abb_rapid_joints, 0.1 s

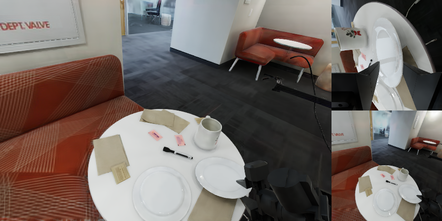R joints 2 60 11 1 22 113, 249 -55 65, 63 -36 -69, -60 34 -73, 40. Camera 295 318 522, 48 -64 -60, -74 -66 11
MoveAbsJ [2.3,60.2,10.8,1.4,22.4,113.1], vmax, fine, tool0;
g_MoveTo 39.6;

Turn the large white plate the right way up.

MoveAbsJ [1.8,63.2,9.9,5.4,22.1,112.7], vmax, fine, tool0;
g_MoveTo 52.5;
